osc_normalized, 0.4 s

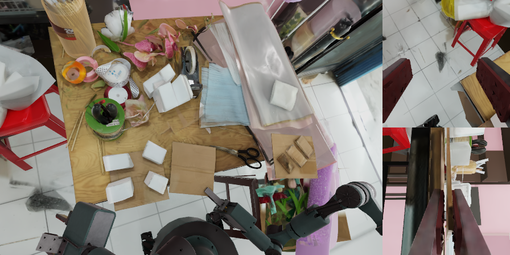R 353 3 8, 82 57 1, 0 -1 100, 4. L 369 390 156, 33 55 -77, 87 -50 1, 51. Camera 407 221 721, 21 -28 -94, -24 -94 23

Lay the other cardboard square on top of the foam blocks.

[-0.001, -0.009, 0.032, 0.004, 0.006, 0.002, 1.00, 0.000, 0.000, 0.000, 0.000, 0.000, 0.000, -0.18]
